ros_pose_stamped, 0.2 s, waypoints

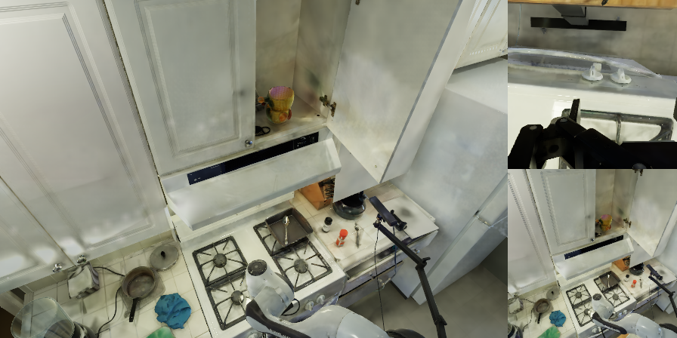R 281 134 215, -13 -2 -99, -5 100 -1, 89. Camera -80 395 1437, 64 -37 -67, -50 -87 0
pose: {position: {x: 0.2813, y: 0.1341, z: 0.2151}, orientation: {x: 0.026, y: -0.998, z: 0.008, w: 0.063}}
gripper: {position: 0.0886}

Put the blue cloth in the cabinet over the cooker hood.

pose: {position: {x: 0.3724, y: 0.2316, z: 0.1851}, orientation: {x: -0.132, y: -0.990, z: -0.048, w: 0.024}}
